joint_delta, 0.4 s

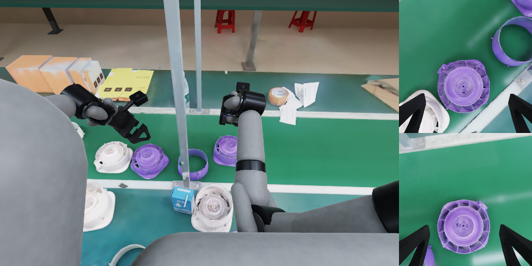R joints 7 -29 -9 -108 -16 73 17, 602 -75 200, 61 -10 -79, -17 -99 -1, 75. L joints -43 62 -52 -94 44 32 -28, 545 268 199, 37 -37 -85, -70 -71 0, 89. Torso joints 720. Base. Camera 66 60 689, 69 0 -72, 0 -100 0

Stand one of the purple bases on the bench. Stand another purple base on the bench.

R500500500500500500500499 B508499500
